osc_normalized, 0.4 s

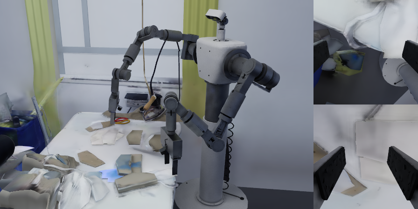R 615 -229 84, 10 -3 -99, 34 94 0, 50. L 479 422 87, -1 1 -100, -3 -100 -1, 94. Camera 978 1620 872, -32 -88 -34, -94 34 0

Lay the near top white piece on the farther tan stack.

[-0.021, -0.065, -0.099, 0.001, 0.001, 0.001, 0.03, 0.000, 0.000, 0.000, 0.000, 0.000, 0.000, -0.99]
